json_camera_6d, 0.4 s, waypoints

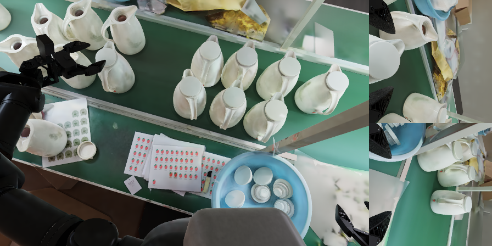R 546 259 758, -10 -63 77, 99 -9 6, 92. L -326 -272 879, 65 -50 57, 70 69 -20, 92. Camera 1035, 0 -25 -97
{"right": {"position": [0.546, 0.259, 0.758], "rotation": [-0.029, -0.774, -0.632, 0.994, -0.087, 0.061], "gripper": 0.092}, "left": {"position": [-0.326, -0.272, 0.879], "rotation": [0.299, -0.526, -0.796, 0.696, 0.691, -0.196], "gripper": 0.092}}

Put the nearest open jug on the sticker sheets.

{"right": {"position": [0.546, 0.259, 0.758], "rotation": [-0.029, -0.774, -0.632, 0.994, -0.087, 0.061], "gripper": 0.092}, "left": {"position": [-0.329, -0.267, 0.875], "rotation": [0.307, -0.533, -0.789, 0.695, 0.691, -0.196], "gripper": 0.092}}
